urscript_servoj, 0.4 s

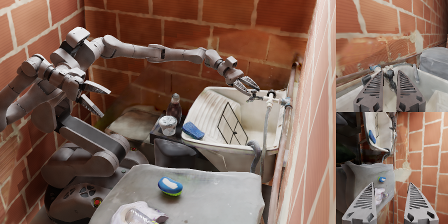R joints -99 -46 124 -167 28 -38 70, 328 -344 292, 94 -2 -35, 35 -3 94, 119. L joints -9 45 43 -63 -48 14 -32, 857 205 148, 81 -57 -16, -59 -79 -15, 50. Camera 983 -1406 1088, -28 78 -56, 94 34 0
servoj([-1.7358, -0.8051, 2.1662, -2.9226, 0.4886, -0.6549, 1.2218]) # right
rq_move(2) # right
servoj([-0.1613, 0.7925, 0.7458, -1.1064, -0.8323, 0.2409, -0.5575]) # left
rq_move(149) # left

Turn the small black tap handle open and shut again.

servoj([-0.2321, 0.7262, 0.7803, -0.9394, -0.7906, 0.1734, -0.6713]) # left
